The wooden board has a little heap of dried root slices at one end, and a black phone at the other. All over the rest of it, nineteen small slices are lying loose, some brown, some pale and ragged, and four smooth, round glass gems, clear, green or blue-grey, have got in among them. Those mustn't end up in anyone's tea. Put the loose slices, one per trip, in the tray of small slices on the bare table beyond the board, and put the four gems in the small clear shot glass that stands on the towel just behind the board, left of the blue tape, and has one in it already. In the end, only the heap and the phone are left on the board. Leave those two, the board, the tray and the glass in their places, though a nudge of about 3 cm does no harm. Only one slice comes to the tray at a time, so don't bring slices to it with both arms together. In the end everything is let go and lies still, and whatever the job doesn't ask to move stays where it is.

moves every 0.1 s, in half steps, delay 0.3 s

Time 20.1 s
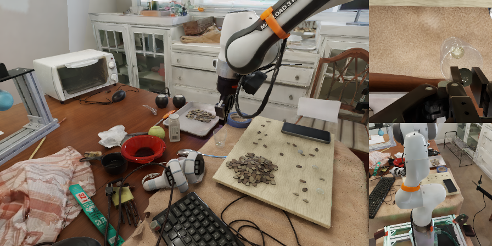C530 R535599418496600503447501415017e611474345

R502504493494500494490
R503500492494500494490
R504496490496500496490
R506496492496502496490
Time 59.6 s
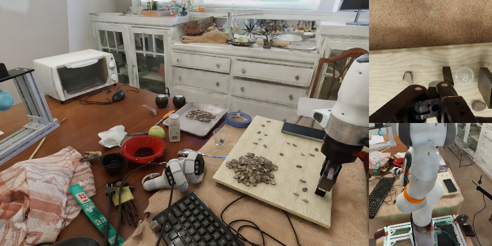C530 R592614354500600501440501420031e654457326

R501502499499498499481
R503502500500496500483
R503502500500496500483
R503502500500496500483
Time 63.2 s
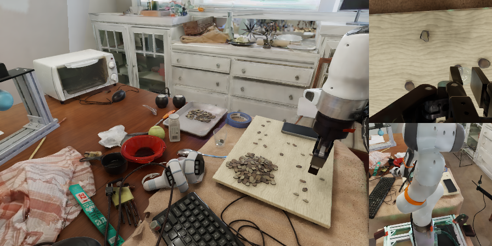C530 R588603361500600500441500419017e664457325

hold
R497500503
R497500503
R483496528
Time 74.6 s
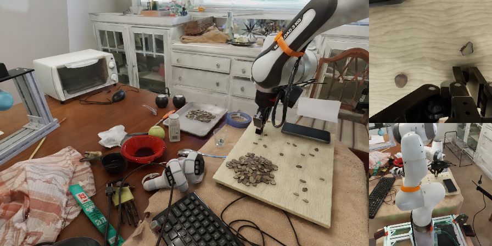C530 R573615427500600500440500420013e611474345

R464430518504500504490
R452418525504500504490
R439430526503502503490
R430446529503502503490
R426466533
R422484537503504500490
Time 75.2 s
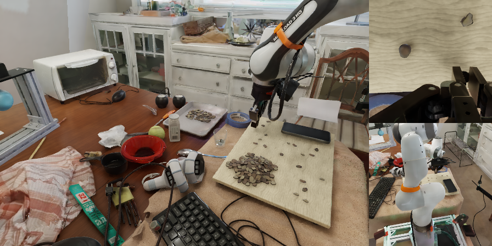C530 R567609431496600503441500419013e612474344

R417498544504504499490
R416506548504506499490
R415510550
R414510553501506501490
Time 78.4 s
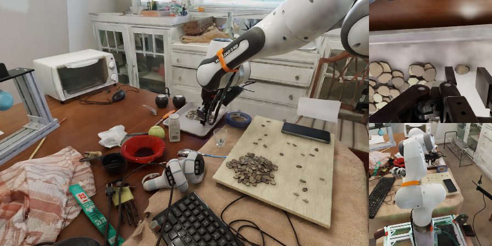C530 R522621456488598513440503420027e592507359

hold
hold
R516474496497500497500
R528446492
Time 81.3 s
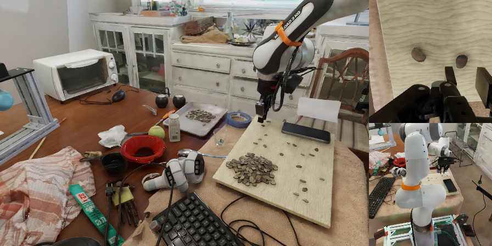C530 R579611441503600499438501421027e613476352

R507516493500496506500
R504516493500496506500
R503516494501496507500
R503512494503496506500
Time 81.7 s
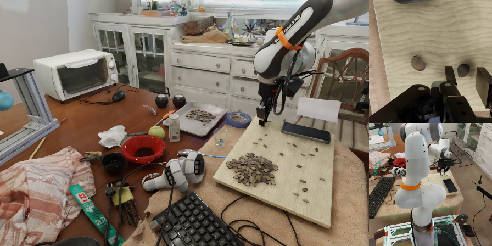C530 R580613440503600499439501421027e613477352

R503508494501498504500
R503504492
R502502493
R502502493500498506500
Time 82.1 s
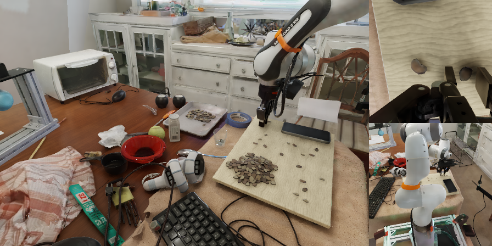C530 R580615440502600500439501421027e613478353

R502502493
R503500494
R504498493
R504498493
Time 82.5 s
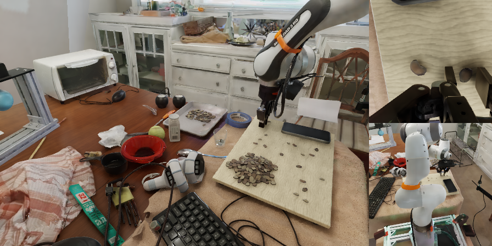C530 R580616440501600500439501421027e613478353

R504498493
R503500494
R501500496
hold
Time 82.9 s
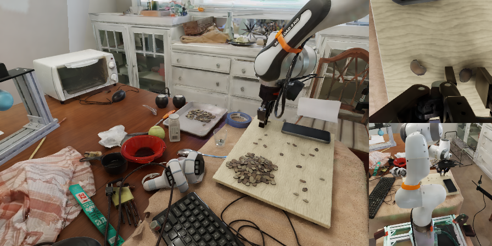C530 R580616440500600500440500420027e613477353

hold
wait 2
R499500499500500500473
R499500499500500500473
R500500500500500500476
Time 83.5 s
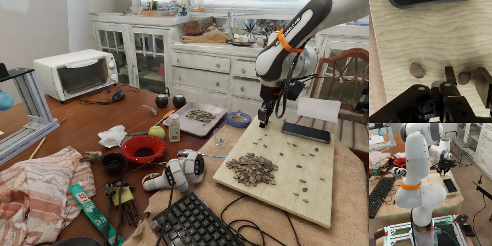C530 R581616440500600500440500420027e613477353

R503500503501500499486
R504500504501500499490
R504500504501500499490
R504500504501500499490
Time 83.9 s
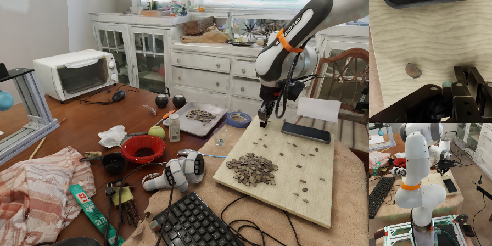C530 R580615439500600499440499420010e614477353

R504500504
R504500504
R503500503
R500500503
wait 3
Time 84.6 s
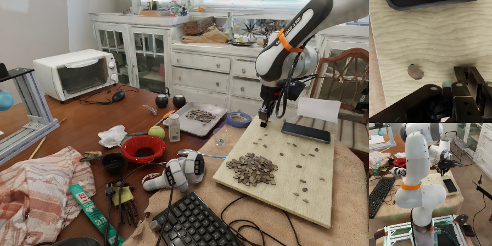C530 R581615439500600500440500420010e614477353

R487474504
R476446507503500503490
R452428511504500504490
R433418512504502507490
R415432510503504506490
R408450509501504504490
R402470512500504503490
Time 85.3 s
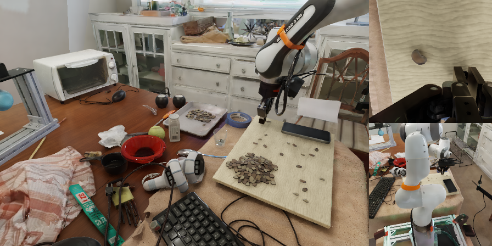C530 R578611441499600503441502419010e614476351

R399486514500504503490
R397498520
R396506523499506501490
R394510526499506501490
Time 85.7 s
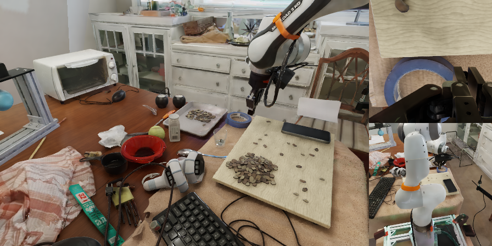C530 R565603443495600507442502419010e613475349

R391510526500506503490
R389510524
R388512523499504504490
R391522523499504504490
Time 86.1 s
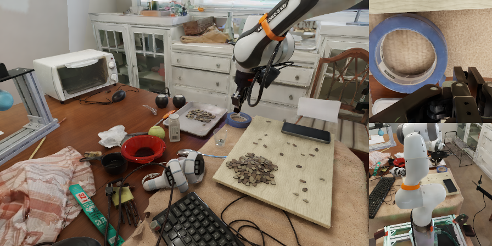C530 R552602446493599509442504419010e609479351

R392534521499506504490
R401550519499506504490
R411560517496506504490
R429556513496506504490
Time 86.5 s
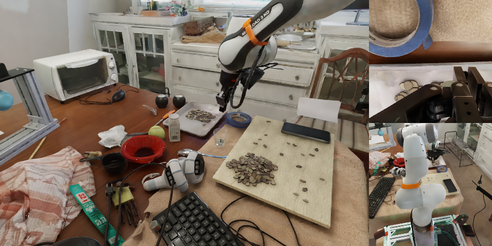C530 R538603450491599513442505419010e603486353

R443552513496506504490
R455546511496506504490
R462540509496506504490
R466536508496506504490
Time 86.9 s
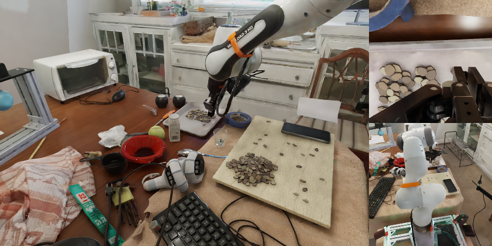C530 R528610451490599514442506419010e597494356

R467532507494506506490
R469528505494506506490
R472522505494506506490
R473520504496506504490
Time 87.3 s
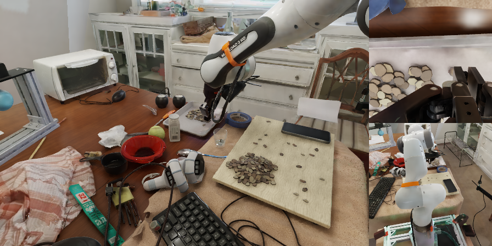C530 R525616452491599514442506419010e595500357

R475520503496506504490
R477520500494506506490
R479518498493506504490
R480514500494506506490
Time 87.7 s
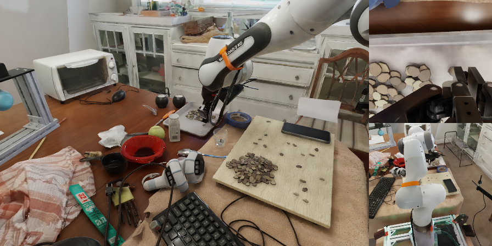C530 R523618453491599514442506419010e594503358

R480512500494506506517
R482510498494504506517
R483508497494504506516
R483508497496504504509
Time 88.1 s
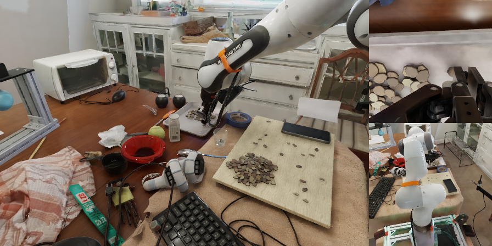C530 R522620454491599514442506419010e593504359

R484508498496504504500
R487506498494504503500
R492506500496504501500
R496504499
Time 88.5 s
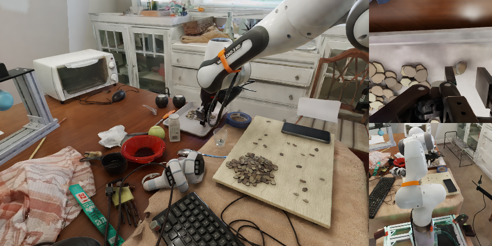C530 R521620453490598514441505419027e593505359

hold
R501498496
R501496496
R503496497
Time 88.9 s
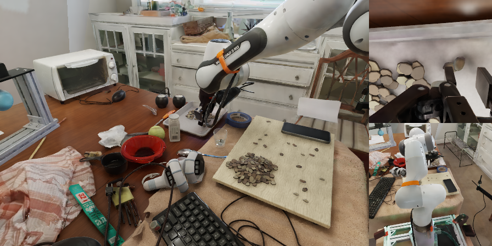C530 R520621454488598513440503420027e593506360

R503498497
R504498499
R504498499
R504498499
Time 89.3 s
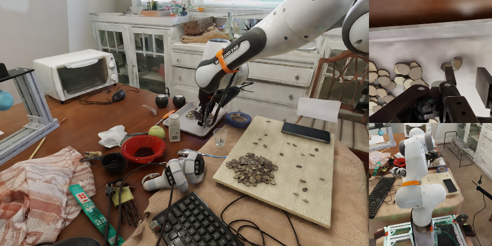C530 R519621454489599512440503420027e593506360

R504498499
R517474497
R530448496497500497500
R544426493
R557412489496498496500
R572416483494498494500
R584424477494496494500
R595444474494494494500
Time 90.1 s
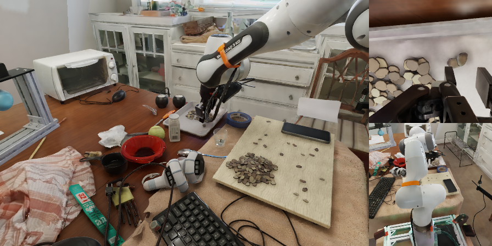C530 R522616455489599512439503421027e594503360

R604460472494494494500
R609476472496494493500
R612486472496492493500
R609490472496492493500
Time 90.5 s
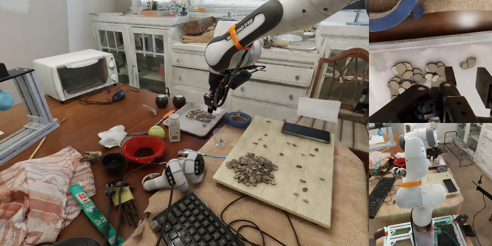C530 R531606455491599509437502422027e599494358

R606492474496492496500
R605490476497492497500
R604490477499492496500
R603488480500494497500
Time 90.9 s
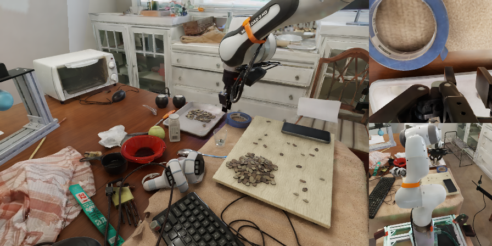C530 R546605453494600506437501422027e605487357

R601488480500494497500
R599488481501492499500
R599490484501492499500
R599492484503492497500
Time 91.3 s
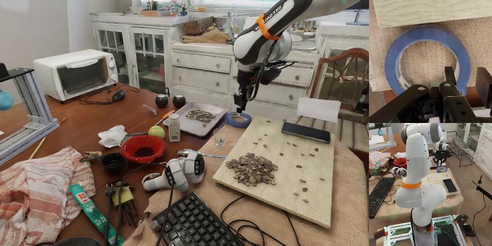C530 R561605451497600502437500422027e610482356

R598494486503492497500
R588508487503492497500
R572518488504492499500
R555522491504492499500
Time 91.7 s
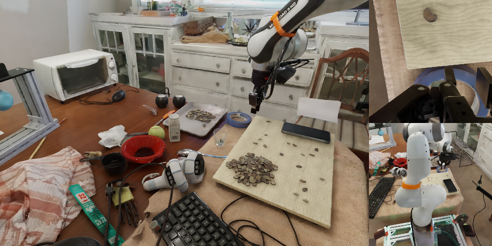C530 R575605449499600499437499422027e615478356

R537528495506492500500
R521526499506494500500
R513526502507494502500
R506526506507494502500
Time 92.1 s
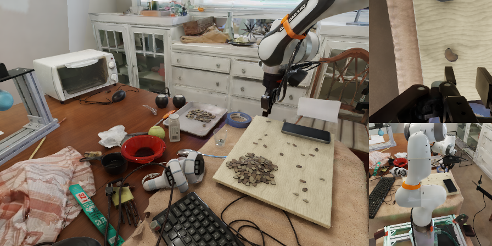C530 R586608448501600497438498422027e618476356

R504526507506494503500
R503526509506494503500
R501524510506494503500
R500524511507494504500
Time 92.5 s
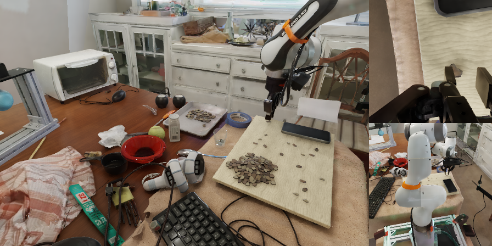C530 R588611446502600497438499422027e618477356

R500522511507494504500
R498516510507494504500
R498510510506494503500
R497506508506494503500
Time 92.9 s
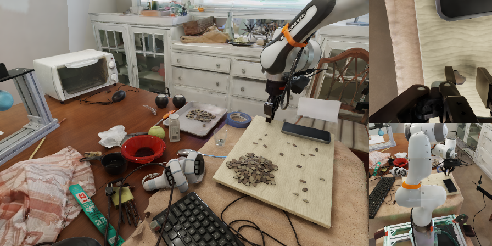C530 R589614446502600497438499422027e617478357

R496504510506496503500
R496504510506496503500
R497504508506496503500
R500504506
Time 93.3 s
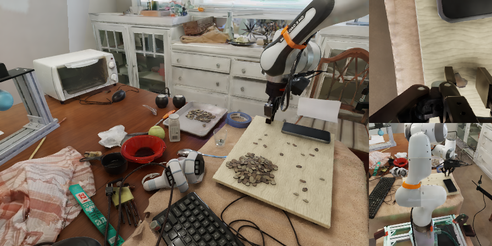C530 R589615446501600497438499421027e617478358

R501504501
hold
hold
hold
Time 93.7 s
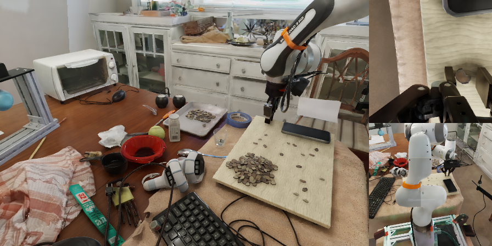C530 R589615448500600500440500420027e617478358

hold
R500500500500500500473
R500500500500500500473
R500500500500500500475
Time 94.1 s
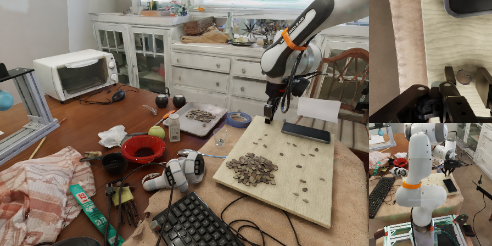C530 R589616448500600500440500420027e617478358

R501500499500500500485
R503500500500500500487
R503500500500500500487
R492474500501500501487
